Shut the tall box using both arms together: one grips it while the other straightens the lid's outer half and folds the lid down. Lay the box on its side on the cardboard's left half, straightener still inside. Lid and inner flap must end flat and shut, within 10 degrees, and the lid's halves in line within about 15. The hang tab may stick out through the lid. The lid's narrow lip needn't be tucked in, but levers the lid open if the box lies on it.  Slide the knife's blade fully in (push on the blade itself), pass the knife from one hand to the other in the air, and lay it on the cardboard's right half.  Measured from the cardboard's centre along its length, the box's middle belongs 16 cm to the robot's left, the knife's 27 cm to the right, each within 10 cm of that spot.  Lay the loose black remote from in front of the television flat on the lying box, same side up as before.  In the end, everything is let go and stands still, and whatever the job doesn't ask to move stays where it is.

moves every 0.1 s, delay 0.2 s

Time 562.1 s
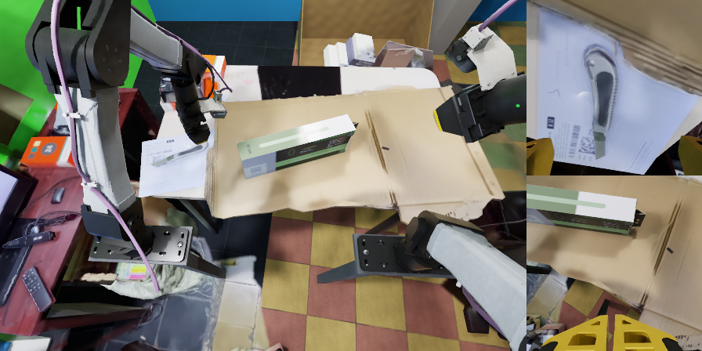C565 R569590313478586547590500543000 L442664359490599493547498412072

L494502501500504501500
L498500499499503501500
L499499496498503501500
L500498495498502501500
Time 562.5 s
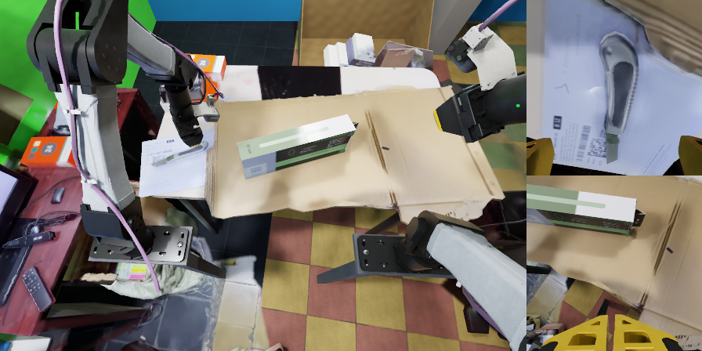C565 R569590313478586547590500543000 L437668361489599494546500411072

L500498495498502501500
L500498495498502501500
L500498494497502501500
L500498495498501501500
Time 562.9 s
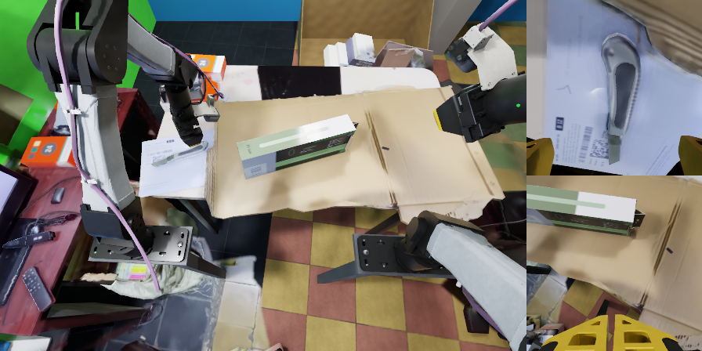C565 R569590314478586547590500543000 L437668361489599495545500411072

L500498495
L500498495
L501498495
L501498497
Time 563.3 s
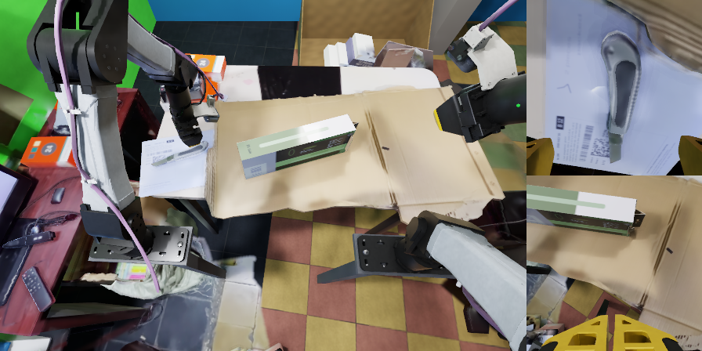C565 R569590314478586547590500543000 L436668361488599494544500410072

L501498498
L500498500
L500498501
L500498501
